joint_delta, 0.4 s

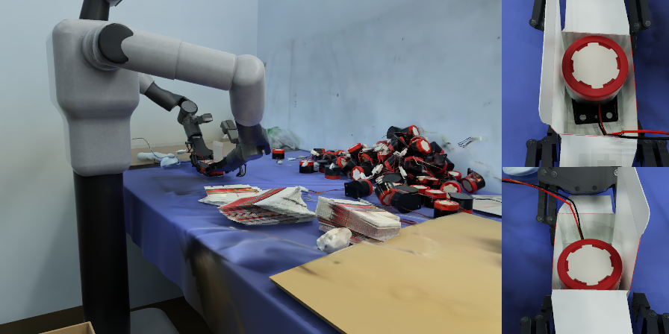R joints 77 21 -122 -74 73 -15 25, 401 112 21, 0 90 -44, 100 0 -1, 65. L joints -91 60 127 -85 -54 -11 -49, 396 193 21, 1 -71 -71, -100 -1 0, 58. Camera -222 -1248 314, 48 86 -18, 87 -48 0

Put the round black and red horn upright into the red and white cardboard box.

R503531494489492478517493 L500500500501500501500494
